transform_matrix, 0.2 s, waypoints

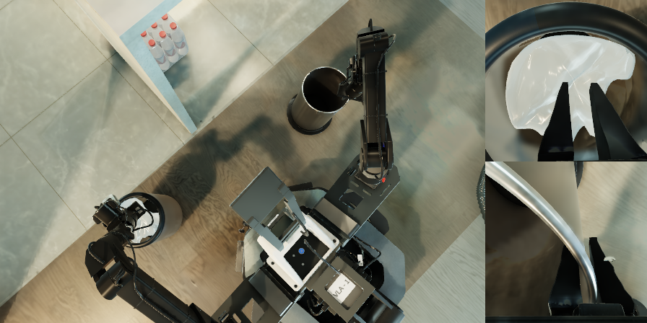R 170 -581 254, 0 0 -100, -88 -48 0, 6. L 472 316 313, 39 -4 -92, -9 -100 0, 14. Camera 183 26 1405, 10 -11 -99, -73 -68 0
right matrix: 0.475 -0.880 0.001 0.170 -0.880 -0.475 0.001 -0.581 0.000 -0.001 -1.000 0.254; gripper: 0.006
left matrix: 0.917 -0.092 0.388 0.472 -0.084 -0.996 -0.037 0.316 0.390 0.001 -0.921 0.313; gripper: 0.014

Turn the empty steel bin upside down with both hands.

right gripper: 0.000
left matrix: 0.916 -0.090 0.390 0.473 -0.083 -0.996 -0.033 0.317 0.392 -0.002 -0.920 0.284; gripper: 0.000
